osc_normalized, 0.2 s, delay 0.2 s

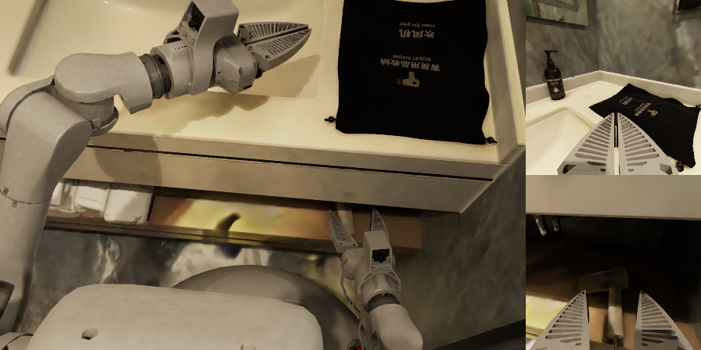R 413 -200 127, 87 15 -47, 18 -98 1, 83. L 537 -50 544, 60 -75 -28, -78 -63 0, 2. Camera 21 -38 1111, 43 4 -90, 9 -100 0

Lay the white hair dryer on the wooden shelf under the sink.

[-0.004, 0.000, 0.006, 0.000, 0.000, 0.000, -0.42, -0.002, -0.001, -0.001, 0.000, 0.000, 0.000, 0.96]
